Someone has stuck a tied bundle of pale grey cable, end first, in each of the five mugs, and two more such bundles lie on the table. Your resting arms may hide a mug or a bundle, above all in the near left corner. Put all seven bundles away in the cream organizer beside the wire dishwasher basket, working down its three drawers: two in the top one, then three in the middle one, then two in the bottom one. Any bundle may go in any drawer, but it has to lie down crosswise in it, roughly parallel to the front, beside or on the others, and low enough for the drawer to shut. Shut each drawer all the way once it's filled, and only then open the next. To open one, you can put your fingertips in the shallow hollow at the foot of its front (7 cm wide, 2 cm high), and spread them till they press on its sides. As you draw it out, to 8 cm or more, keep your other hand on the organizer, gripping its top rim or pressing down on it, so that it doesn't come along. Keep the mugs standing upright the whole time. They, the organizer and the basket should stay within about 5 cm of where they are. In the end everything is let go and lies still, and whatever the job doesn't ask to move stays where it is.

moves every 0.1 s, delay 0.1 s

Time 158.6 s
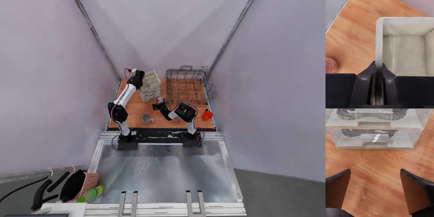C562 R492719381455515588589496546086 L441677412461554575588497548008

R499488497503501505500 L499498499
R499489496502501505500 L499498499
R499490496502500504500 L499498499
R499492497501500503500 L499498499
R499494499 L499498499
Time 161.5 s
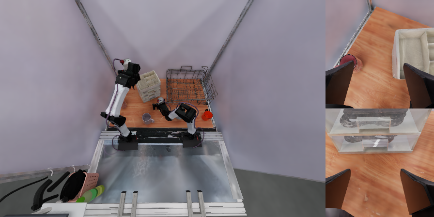C562 R491716380455511589589498545086 L438641392457544579589505546086

L516530512498498489500
L516530513498498488500
L516528513498498489500
L515521512500499489500
L512515510501499491500
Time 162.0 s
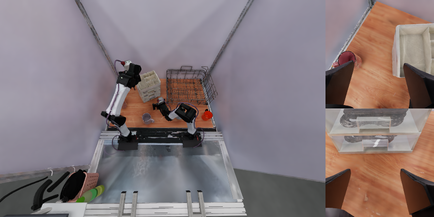C562 R491716380455511589589498545086 L439646393457548577588505546086

L508508506502498492500
L505499505504498494500
L503495504504498496500
L501494503503499498500
L500495502
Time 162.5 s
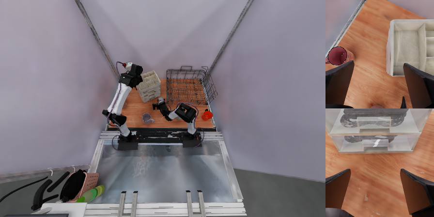C562 R491716380455511589589498545086 L442650394460551576588499548086

L499495501
L499495500
L499496499
L498497499
L499499499
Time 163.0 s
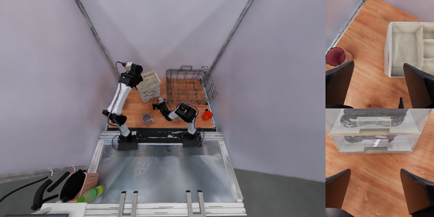C562 R491716380455511589589498545086 L442649395460550577588497548086

hold
hold
hold
hold
hold
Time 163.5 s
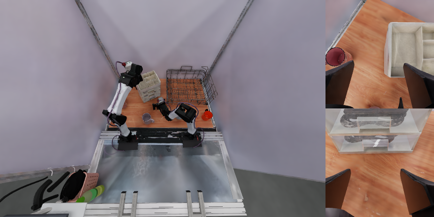C562 R491716380455511589589498545086 L442649395460550577588497548086

hold
hold
hold
hold
hold
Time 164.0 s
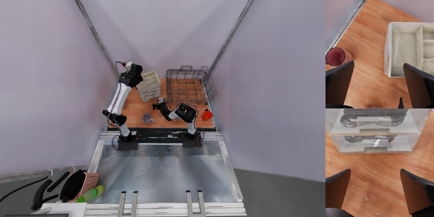C562 R491716380455511589589498545086 L442649395460550577588497548086

hold
hold
hold
hold
hold
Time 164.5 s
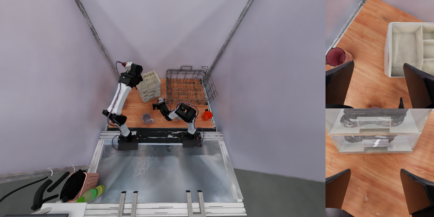C562 R491716380455511589589498545086 L442649395460550577588497548086

done
